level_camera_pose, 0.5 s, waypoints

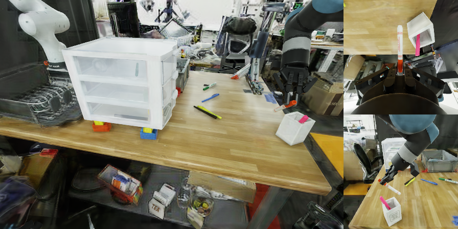R 382 246 469, -18 74 -65, 97 3 -24, 14. Camera 423, 1 55 84, 100 -1 0
R595561367482574435597503476014

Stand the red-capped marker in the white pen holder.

R616548367466517408594499465000
